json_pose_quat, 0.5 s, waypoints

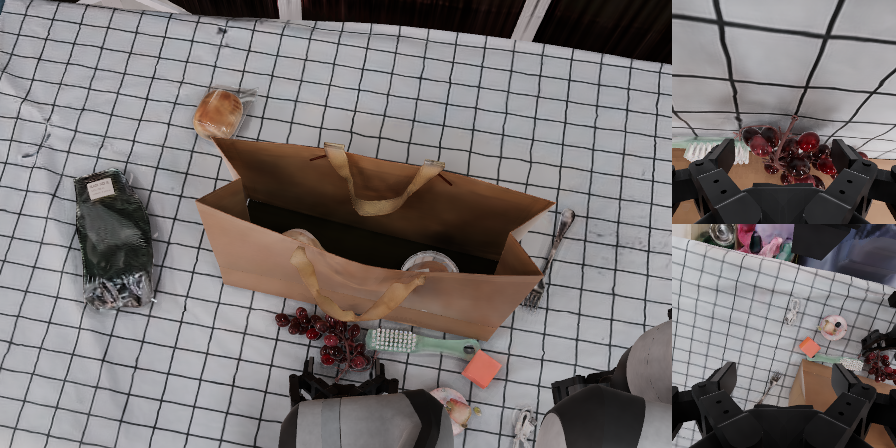R 323 -281 327, 0 0 -100, -23 97 0, 85. L 346 -5 26, 69 9 -72, -12 99 0, 85. Camera 207 -17 1111, 30 5 -95, 17 -99 0
{"right": {"position": [0.323, -0.281, 0.327], "rotation": [0.001, 0.118, -0.993, 0.001], "gripper": 0.085}, "left": {"position": [0.346, -0.005, 0.026], "rotation": [0.376, -0.057, 0.925, 0.024], "gripper": 0.085}}

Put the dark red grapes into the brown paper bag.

{"left": {"position": [0.356, -0.006, 0.017], "rotation": [0.380, -0.058, 0.923, 0.023]}}
